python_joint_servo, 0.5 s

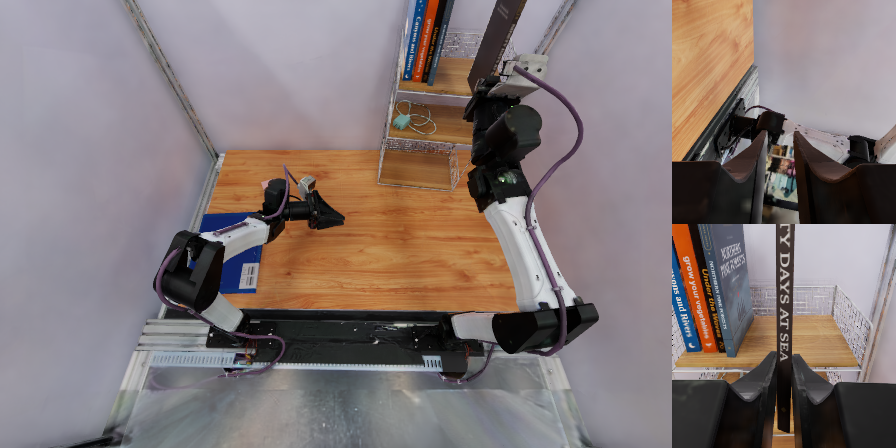R joints 9 78 88 9 17 -5, 436 -295 526, 93 -15 33, -16 -99 0, 8. L joints -22 93 49 22 54 -73, 299 15 198, 20 -96 -20, 6 -20 98, 15. Camera -114 11 864, 51 2 -86, 2 -100 -1
right.servo_j([0.148, 1.364, 1.529, 0.161, 0.292, -0.085])
right.gripper.move(0.008)
left.servo_j([-0.378, 1.628, 0.861, 0.384, 0.951, -1.272])
left.gripper.move(0.015)

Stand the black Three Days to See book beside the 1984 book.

right.servo_j([0.170, 1.652, 1.491, 0.674, 0.260, -0.171])
right.gripper.move(0.000)
